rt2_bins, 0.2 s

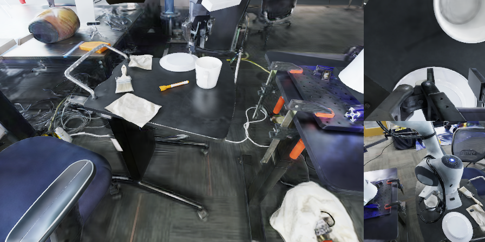R 465 -215 112, 0 -3 -100, 68 73 -2, 46. Camera 438 463 377, 10 -71 -70, -99 -13 -1

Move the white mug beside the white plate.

0 122 153 135 127 128 78 123
